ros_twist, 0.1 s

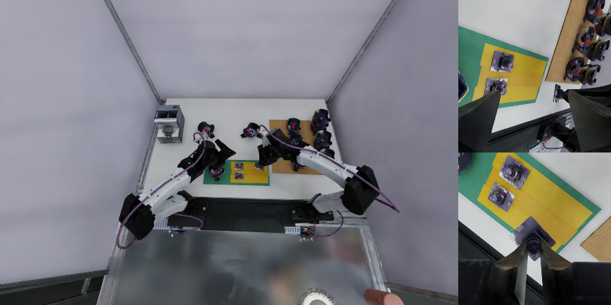R 216 -58 127, 28 49 -83, 55 -79 -28, 15. L 229 109 147, 66 -44 -61, 29 -60 75, 81. Camera -182 57 966, 47 5 -88, 4 -100 -3

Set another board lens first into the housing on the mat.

right_twist: {linear: {x: 0.049, y: 0.021, z: 0.059}, angular: {x: 0.56, y: 0.76, z: -0.62}}
right_gripper: {position: 0.000}
left_twist: {linear: {x: 0.022, y: -0.059, z: 0.047}, angular: {x: -0.80, y: -0.31, z: -0.22}}
left_gripper: {position: 0.080}
